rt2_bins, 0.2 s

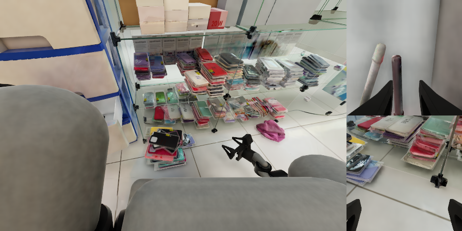R 435 -257 119, 78 55 -28, 57 -82 -1, 89. L 383 453 240, -13 -12 -98, -96 -23 16, 27. Base. Camera 66 60 727, 69 0 -72, 0 -100 0

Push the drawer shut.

0 128 128 128 128 128 128 0 131 131 168 129 126 128 176 128 128 128
